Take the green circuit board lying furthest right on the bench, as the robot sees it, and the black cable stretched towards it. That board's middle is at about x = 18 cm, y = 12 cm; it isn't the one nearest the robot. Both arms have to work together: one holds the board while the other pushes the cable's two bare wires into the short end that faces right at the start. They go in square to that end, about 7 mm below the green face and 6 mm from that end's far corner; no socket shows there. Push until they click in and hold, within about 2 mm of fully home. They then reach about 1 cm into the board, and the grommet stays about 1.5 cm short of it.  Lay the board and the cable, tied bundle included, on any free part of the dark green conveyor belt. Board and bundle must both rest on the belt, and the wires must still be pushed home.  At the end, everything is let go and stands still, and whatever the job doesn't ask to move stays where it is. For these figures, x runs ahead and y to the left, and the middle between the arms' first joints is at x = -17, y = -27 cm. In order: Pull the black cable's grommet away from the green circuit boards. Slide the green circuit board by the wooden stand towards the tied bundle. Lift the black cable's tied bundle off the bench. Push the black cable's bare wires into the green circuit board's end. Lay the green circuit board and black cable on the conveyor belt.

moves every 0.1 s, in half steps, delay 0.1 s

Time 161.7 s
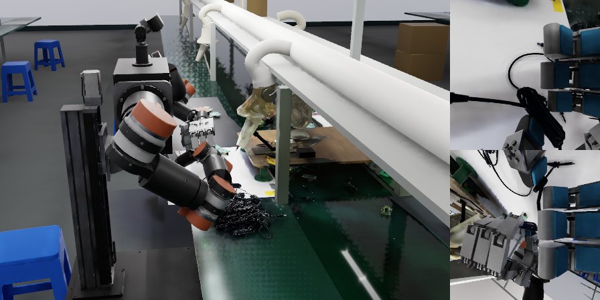C521 R461699705561509578579500438000e494666591 L471696735517599497551489415005e437664847

R499502504 L484522510
R501502504 L484522510502502502500
R501500504 L485520508e493496505
L487520506
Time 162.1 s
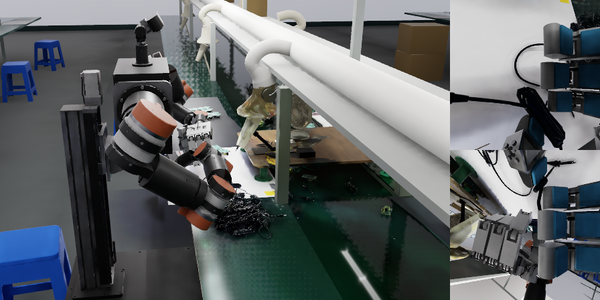C521 R462699705561509578579500438000e494666592 L468700737516599498551490414005e433665848

L485522504
R500502502 L485520504
L485518504502502502500
L488516502
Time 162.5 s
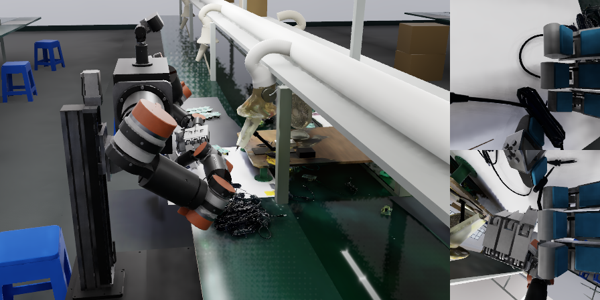C521 R462699706561509578579500438000e494666592 L465704738515599498550490414005e430665849

L492514503
L492514503
R500500502 L492512503
L492510503
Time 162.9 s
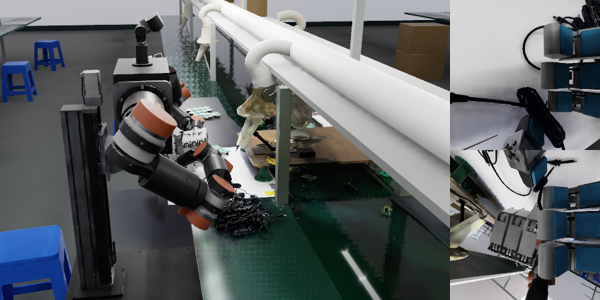C521 R462700706561509578579500438000e494666592 L463707738515599498550491414005e429666849

L494510501e503494505
L496510501e508494503
L496510501
L496508501
